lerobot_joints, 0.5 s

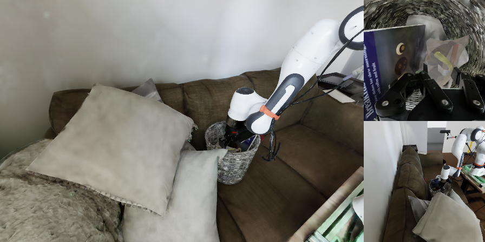R joints 0 45 9 -119 -32 165 34, 546 118 351, 4 -2 -100, -4 100 -2, 47. Camera 87 728 1009, 68 -46 -58, -52 -85 6
{"j1.pos": 0.1, "j2.pos": 44.6, "j3.pos": 8.7, "j4.pos": -118.8, "j5.pos": -31.9, "j6.pos": 164.6, "j7.pos": 34.1, "grip.pos": 53}

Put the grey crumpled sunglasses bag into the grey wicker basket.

{"j1.pos": 5.4, "j2.pos": 50.6, "j3.pos": 3.0, "j4.pos": -115.6, "j5.pos": -34.1, "j6.pos": 168.7, "j7.pos": 38.3, "grip.pos": 8}
